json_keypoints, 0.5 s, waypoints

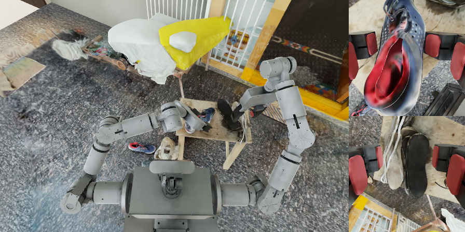R 442 -418 655, 11 2 -99, -23 97 0, 106. L 451 -178 583, 35 -44 -82, -79 -61 -1, 69. Camera -144 1 1586, 53 -1 -85, 1 -100 2
{"right": {"points": [428.6, -421.1, 774.3, 456.3, -479.3, 655.1, 427.1, -356.9, 655.0]}, "left": {"points": [408.3, -124.5, 681.6, 415.4, -204.9, 582.4, 485.6, -150.5, 583.0]}}

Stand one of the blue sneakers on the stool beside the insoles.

{"right": {"points": [428.2, -421.8, 772.5, 455.7, -480.6, 653.6, 426.6, -358.4, 652.8]}, "left": {"points": [409.0, -123.5, 648.9, 421.2, -200.0, 549.6, 481.3, -152.9, 550.1]}}
